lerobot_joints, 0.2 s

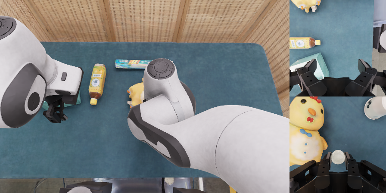R joints 12 -1 18 -147 0 145 40, 383 -29 138, -1 -2 -100, -81 -58 2, 27. L joints 0 -40 0 -153 1 112 46, 328 253 312, -2 2 -100, -100 2 2, 85. Camera 148 2 867, 37 2 -93, 7 -100 1
{"right_j1.pos": 11.7, "right_j2.pos": -1.4, "right_j3.pos": 18.4, "right_j4.pos": -147.5, "right_j5.pos": -0.2, "right_j6.pos": 145.5, "right_j7.pos": 39.5, "right_grip.pos": 31, "left_j1.pos": 0.4, "left_j2.pos": -40.1, "left_j3.pos": -0.2, "left_j4.pos": -153.4, "left_j5.pos": 0.9, "left_j6.pos": 112.1, "left_j7.pos": 46.0, "left_grip.pos": 100}

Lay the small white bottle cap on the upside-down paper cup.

{"right_j1.pos": 8.3, "right_j2.pos": -12.2, "right_j3.pos": 11.6, "right_j4.pos": -159.6, "right_j5.pos": 4.3, "right_j6.pos": 147.5, "right_j7.pos": 24.8, "right_grip.pos": 0, "left_j1.pos": 0.4, "left_j2.pos": -40.1, "left_j3.pos": -0.2, "left_j4.pos": -153.4, "left_j5.pos": 0.9, "left_j6.pos": 112.1, "left_j7.pos": 46.0, "left_grip.pos": 100}
